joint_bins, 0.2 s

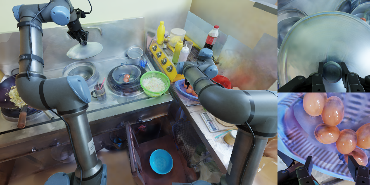R joints -88 -120 -79 -71 90 12, 685 -418 87, -1 0 -100, -20 -98 0, 60. L joints -73 -126 -28 -103 84 25, 772 366 392, 24 -4 -97, -17 -99 0, 30. Camera -72 -43 859, 67 3 -74, 5 -100 0

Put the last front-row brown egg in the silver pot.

118 131 114 139 128 118 175 128 128 128 128 128 128 1
